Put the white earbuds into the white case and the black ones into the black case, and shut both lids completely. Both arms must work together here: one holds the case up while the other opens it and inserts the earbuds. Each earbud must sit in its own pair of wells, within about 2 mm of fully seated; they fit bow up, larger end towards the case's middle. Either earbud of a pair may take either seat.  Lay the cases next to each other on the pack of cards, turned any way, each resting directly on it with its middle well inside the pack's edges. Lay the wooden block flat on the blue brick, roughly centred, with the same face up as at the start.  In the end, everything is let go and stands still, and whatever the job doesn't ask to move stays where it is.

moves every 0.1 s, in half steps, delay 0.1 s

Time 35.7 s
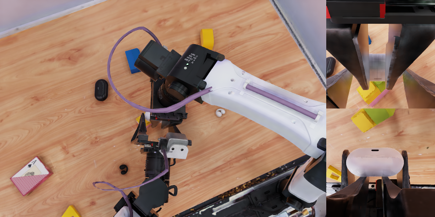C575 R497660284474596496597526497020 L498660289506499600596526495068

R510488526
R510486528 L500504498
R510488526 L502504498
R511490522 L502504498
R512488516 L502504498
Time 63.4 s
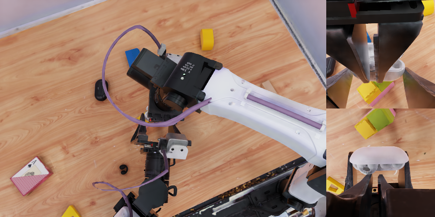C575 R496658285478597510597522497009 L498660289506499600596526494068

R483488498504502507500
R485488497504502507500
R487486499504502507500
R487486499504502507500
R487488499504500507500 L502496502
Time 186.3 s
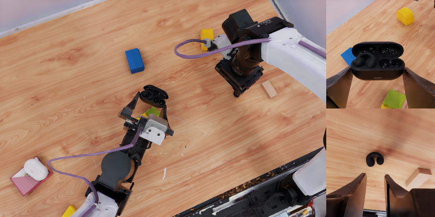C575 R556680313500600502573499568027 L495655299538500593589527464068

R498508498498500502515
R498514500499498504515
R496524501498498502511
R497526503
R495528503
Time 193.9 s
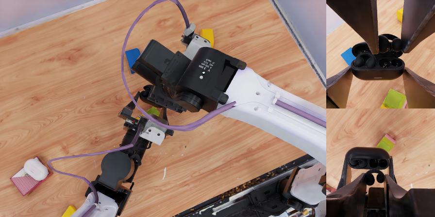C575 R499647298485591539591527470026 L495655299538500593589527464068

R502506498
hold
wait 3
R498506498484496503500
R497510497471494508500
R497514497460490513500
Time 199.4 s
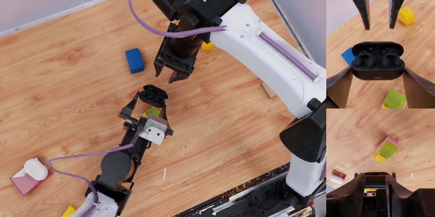C575 R501651312475597505591525465031 L495655299538500593589527464068

R490512492
R489516488
R486516485
R484510485
R485502487
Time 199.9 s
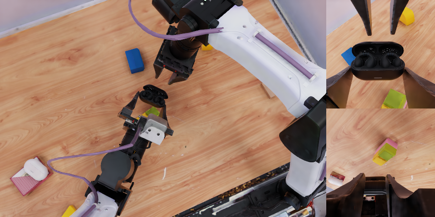C575 R501654312476597504591524465031 L495655299538500593589527464068

R487496488
R490494490
R492494490
R491494488
R494494489
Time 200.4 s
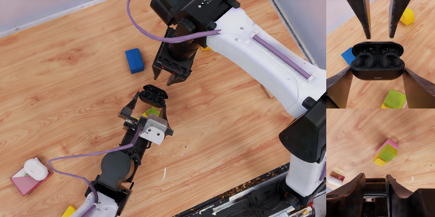C575 R500654312475597504591525466031 L495655299538500593589527464068

R494494491
R497492497
R500490500
R500490500
R500492500
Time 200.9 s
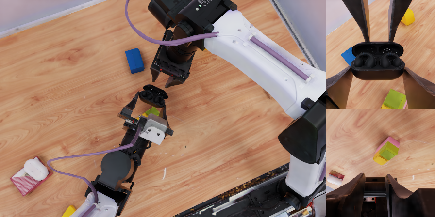C575 R499655311475597503591525466031 L495655299538500593589527464068

R502492500
R500492500
R500492500
R500494500
hold
hold
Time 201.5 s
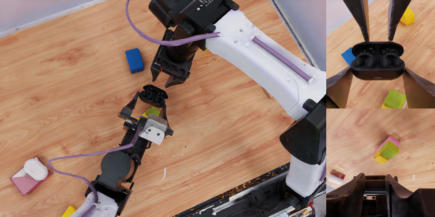C575 R499654310474597504591525466031 L495655299538500593589527464068

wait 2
R498498492502500502495
R497496484502500502495
R495494477502500502492
R492492475502500500495
R491494477
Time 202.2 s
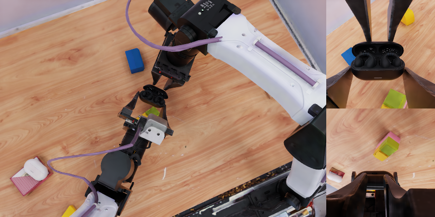C575 R498652308473596505590527467022 L495655299538500593589527464068

R492498475
R494502473
R496506472
R499510478
R500510484
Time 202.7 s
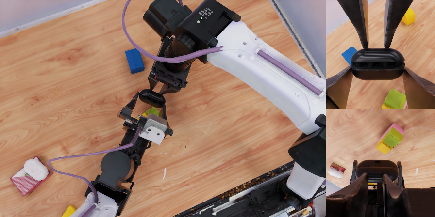C575 R496650303472596505590528468022 L494655299537500593589527464068

R503510493
R504508499
R506500501
R508494500
R511484502
R513474503
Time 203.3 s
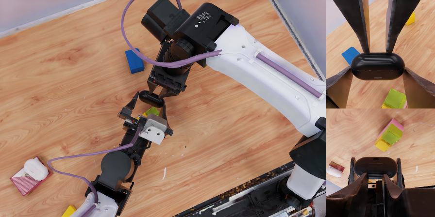C575 R496651302473596504590527467022 L494655299537500593589527464068

R513476503
R510480506
R510490506
R508494507
R506494509
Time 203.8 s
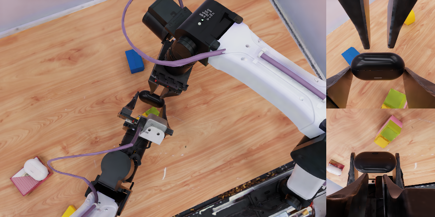C575 R497648301473596504591527467022 L494655299537500593589527464068

R506492509
R506494509
R506500507
R505504505
R503506503
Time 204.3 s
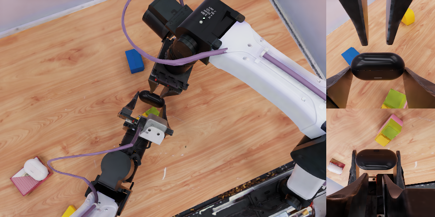C575 R497647301473596504590527467022 L494655299537500593589527464068

R503504505
R501504506
R501504504
R500504502
R500506500
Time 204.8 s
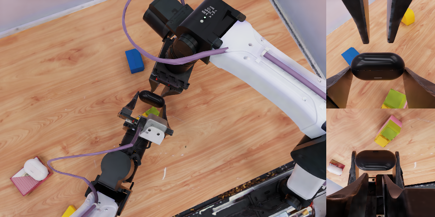C575 R497647302473596505591527467022 L494655299537500593589527464068

R500506500
R500504500
R500504500
R498504500
R498504500
R500504500
R500504500
R500504500
R500504500
R498504500
R505486503498500500524
R511466506498500500524
R535464521504494501518 L502490500
R558470532509486502500 L500482500
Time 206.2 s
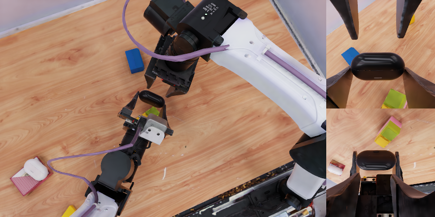C575 R498645303473596505590527467045 L494655299537500593589527464068

R578486536511480502500 L500474500
R587494534513476503500 L482478512495496507490
R586496528517472504500 L464482524491494514490
R578496528522468507500 L450488534487490523490
R549490520519472510500 L455496526486492521490
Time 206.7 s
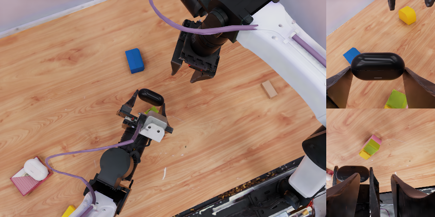C575 R514647312476597508593525475045 L493653301537502593589529464068

R547496520521472510500 L449510521483492524490
R552502521521472510500 L446520516479494525490
R566510520522470507500 L435520520477492528490
R547500518520476508500 L446510516482492522490
R549500518522476507500 L447506512482494522490
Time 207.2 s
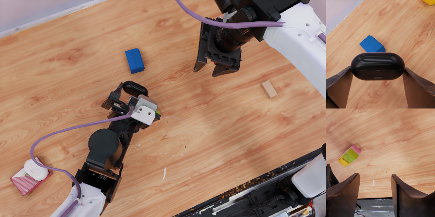C575 R527651317475596513596526489045 L482656306529516594587537467068

R551506516524474507500 L446508506479496525490
R564516513526470505500 L432510509475494528490
R550506514522476507500 L440504507482494522490
R549506516526476507500 L438506499480496521490
R548510514526474505500 L439512493476498522490
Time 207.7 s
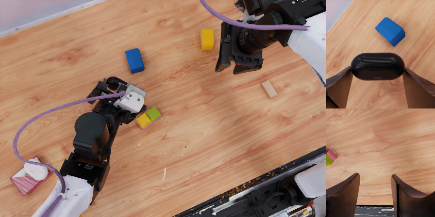C575 R541655320475595518597525501045 L472659309522529593583545466068

R561520507527470502500 L427510494473496524490
R547510508523476503500 L440498497480496519490
R547512510525476503500 L440498489478498519490
R547514508527474502500 L438504479474500520490
R560524501529472500500 L425504476470498521490
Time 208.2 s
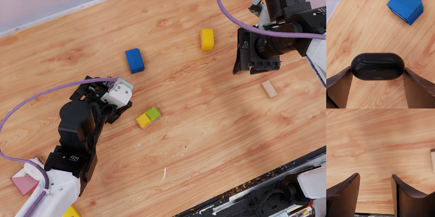C575 R553661320476594524597521514045 L461663309516543589579549463068

R546514504525476501500 L438498479477498517490
R546514504528474498500 L439498473475500516490
R546518504530472497500 L441500464470502515490
R558530493530472496500 L429500458467502516490
R545518500524478497500 L439494464474500514490
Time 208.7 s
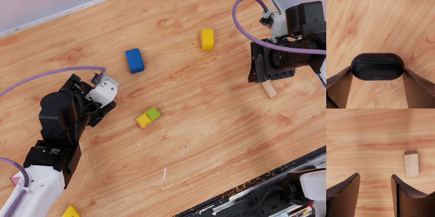C575 R566668318477593530595515527045 L448665307509557582575551457068

R542518503528476496500 L441494456472502512490
R541522501529472494500 L443498447468504511490
R552536486528470490500 L431494439464504512490
R541520493525476492500 L444490449472502510490
R520512508524480497500 L445490438469504509490
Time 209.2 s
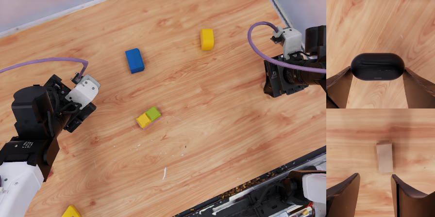C575 R580676313481591536592504538045 L433665301502570571572549450068

R503506516520484500500 L450492429464506506490
R496512511517486502500 L441490419461506507490
R493508508513490503500 L452488431468504505490
R492500508511492506500 L458488421468504503490
R490494508510494506500 L466488411463506500490
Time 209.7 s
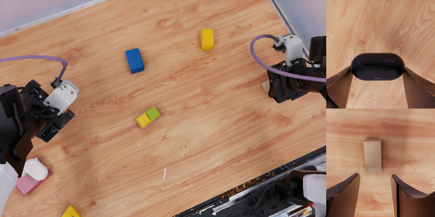C575 R582679314482590540590499543045 L423665293499580559570543443068

R487494507510494506500 L458484401460506496490
R487494505508496507500 L465482417469506497490
R487494505508496508500 L472482408466506495490
R488494503506496507500 L480484400463508492490
R490494502505498505500 L477480388461508490490
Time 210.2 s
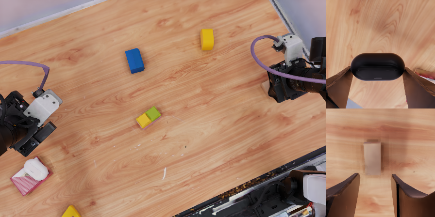C575 R581679314480589542589499545045 L415663283499588547569535437068

R494496501 L483480405467506491490
L490480398467508489490
L497480394466510485490
L494478380461508482490
L498478396468506485490
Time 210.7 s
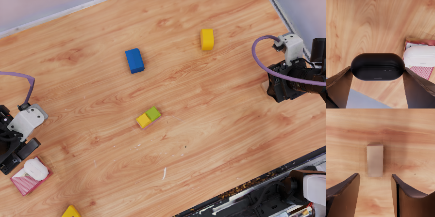C575 R580678315478587544589499546045 L408661270503594533569522431068

L507492394467506483490
L517508392469508478490
L516516388468508476490
L519532402471506478490
L530544422475506481490
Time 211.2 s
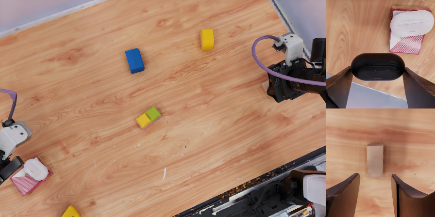C575 R580678315478587544589499546045 L402662257508597521570510429068

L539548442482506483490
L535542453487504487490
L529534463490504490490
L525526472492504492490
L523522472492504492490
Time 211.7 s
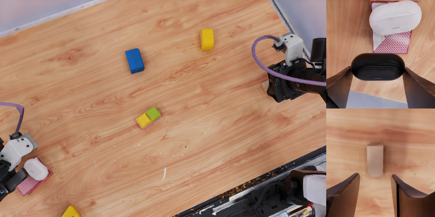C575 R580678315478587544589500545045 L405669252512598516569504427068

L524522470492502492490
L526524468490502490490
L528526467490502490490
L526518470490502490490
L526516468490502490490
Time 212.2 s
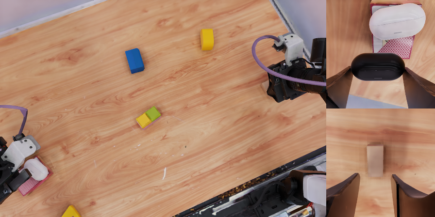C575 R580678315478587544589500545045 L405672252511598517568505427068

L524510468490502490490
L526510468489502488490
L527508465487502488490
L528508467487502488490
L526508468488502490490
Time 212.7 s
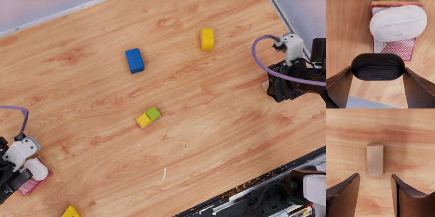C575 R580678315478587544589500545045 L405673252511598517568505427068

L521504473490500492490
L514500479492500493490
L508496488
L503496495
L500496500
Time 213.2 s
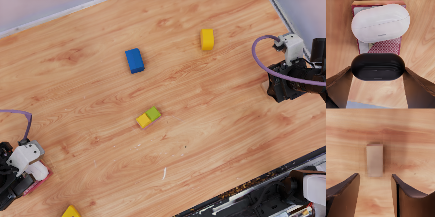C575 R580678315479587544589499545045 L408674249516598512568498427068

L498496502
L497496503
L497498505
L497500503
L499500504
L499500504
L499500504
L497500503
L497500503
L497500503
L499500504
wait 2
L497500503
L498504500502488502490
L500508500502478502490
L503510497500468502490
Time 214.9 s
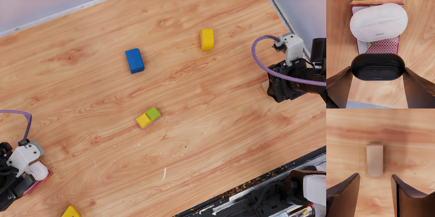C575 R580678315479587544589500545045 L408674249516598512569498428068

L508514492500460502490
L506520490498468502490
L504522491498478502490
L501524496499488504490
L499522496499492504490
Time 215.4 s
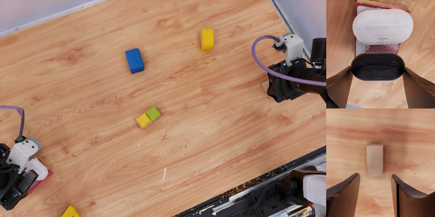C575 R580678315479587544589500545045 L408676248514598516580498440068

L501524494498496502490
L499524494
L501522494
L500520492
L500520492
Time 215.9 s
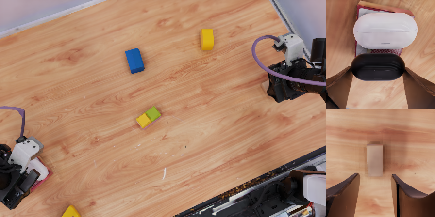C575 R580678315479587544589500545045 L408678249513598517581500441068

L502520491494498501490
L502518489494498501490
L502518489494498501490
L504518489494498501490
L504518489494498501490
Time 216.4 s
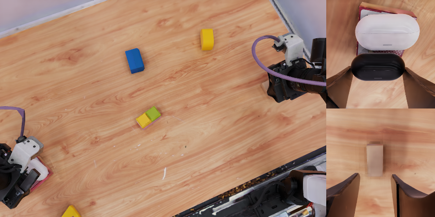C575 R580678315479587544589500545045 L408678249512598518581501441068

L502514489494498501490
L501510494
L500506498
L502504500
L502504500
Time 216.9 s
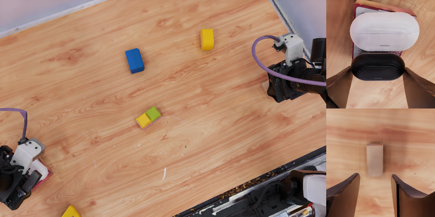C575 R580678315479587544589500545045 L408680248511598516581500442068

L502504500
L502504500
L502504500
R497512505 L502504500
R496522509 L502504500
R494528511 L502504500
R493524516 L502504500
R493514522506500501500 L502504500
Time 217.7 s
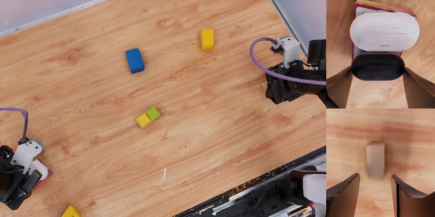C575 R580682314479589541589501545045 L408680248511598516581500442068

R491510524508498500500 L502504500
R491512524508498500500
R490508519508498500500 L502504500
R489506517506498501500
R490504519506498501500 L502504500
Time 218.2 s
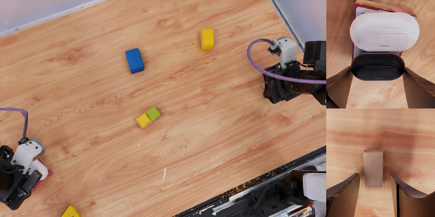C575 R580685315478589541589501545045 L408680248511598516581500442068

R492502518506498501500
R491500516506498501500 L502504500
R493496514506498501500
R492496512506498501500
R492496510
